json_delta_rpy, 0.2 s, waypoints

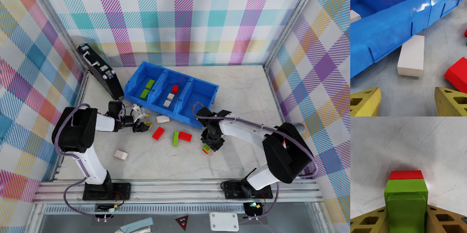R 200 -158 36, 0 -1 -100, -72 -70 0, 31. L 342 142 34, 29 -85 -44, -94 -33 2, 54. Camera -109 -2 852, 50 1 -87, -1 -100 -1

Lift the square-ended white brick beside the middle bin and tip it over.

{"right": {"position": {"x": -1.1, "y": -0.2, "z": -17.9}, "rotation": {"roll": -0.1, "pitch": 0.8, "yaw": -0.5}, "grip": 0.00}, "left": {"position": {"x": 15.4, "y": -35.5, "z": -14.2}, "rotation": {"roll": 0.3, "pitch": -0.3, "yaw": -0.3}, "grip": 0.50}}
